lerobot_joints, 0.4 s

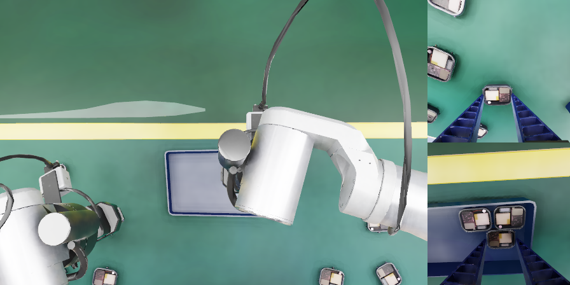R joints -63 -33 69 -94 -63 83 -16, 302 -66 24, 0 0 -100, -1 -100 0, 48. L joints -38 66 -63 -124 55 74 -7, 219 220 18, 0 0 -100, 47 -88 0, 44. Camera 300 5 709, 11 1 -99, 0 -100 -1
{"right_j1.pos": -62.5, "right_j2.pos": -33.0, "right_j3.pos": 69.1, "right_j4.pos": -94.2, "right_j5.pos": -62.5, "right_j6.pos": 83.4, "right_j7.pos": -16.0, "right_grip.pos": 46, "left_j1.pos": -37.7, "left_j2.pos": 66.3, "left_j3.pos": -63.3, "left_j4.pos": -124.0, "left_j5.pos": 54.7, "left_j6.pos": 74.4, "left_j7.pos": -7.0, "left_grip.pos": 42}

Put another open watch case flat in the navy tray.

{"right_j1.pos": -62.6, "right_j2.pos": -32.9, "right_j3.pos": 69.1, "right_j4.pos": -94.1, "right_j5.pos": -62.6, "right_j6.pos": 83.4, "right_j7.pos": -16.0, "right_grip.pos": 57, "left_j1.pos": -37.7, "left_j2.pos": 66.3, "left_j3.pos": -63.3, "left_j4.pos": -124.0, "left_j5.pos": 54.7, "left_j6.pos": 74.4, "left_j7.pos": -7.0, "left_grip.pos": 30}
